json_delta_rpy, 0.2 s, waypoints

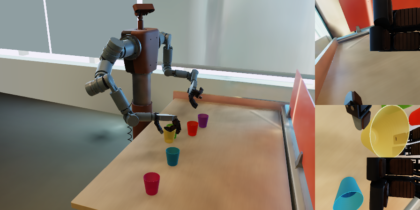R 358 -374 109, 4 -13 -99, -95 -32 0, 65, tips -70 -65 113, -90 -145 119, -65 -153 116, -14 -82 62, 6 -92 53. L 362 368 87, 83 32 -46, 31 -95 -11, 146, tips -81 47 121, -118 210 87, -92 222 82, -12 83 61, 8 92 53. Base. Head -31 54. Camera 898 -1810 842, -37 86 -34, 92 39 0

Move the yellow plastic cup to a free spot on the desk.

{"right": {"position": {"x": -0.3, "y": -0.6, "z": 7.4}, "rotation": {"roll": 0.0, "pitch": 0.0, "yaw": 0.1}, "grip": 0.25, "thumb": {"thumb_x": -0.1, "thumb_y": 0.0, "thumb_z": 0.0}, "index": {"index_x": -0.1, "index_y": -0.2, "index_z": 0.0}, "middle": {"middle_x": -0.1, "middle_y": -0.2, "middle_z": 0.0}, "little": {"little_x": 0.0, "little_y": 0.0, "little_z": -0.1}}, "left": {"position": {"x": 0.1, "y": 0.0, "z": 0.1}, "rotation": {"roll": 0.0, "pitch": 0.1, "yaw": 0.0}, "thumb": {"thumb_x": 0.6, "thumb_y": -0.4, "thumb_z": 0.0}, "index": {"index_x": -0.2, "index_y": 0.3, "index_z": -0.4}, "middle": {"middle_x": -0.2, "middle_y": 0.3, "middle_z": -0.4}}, "head": {"pan": 0.1, "tilt": -0.1}}
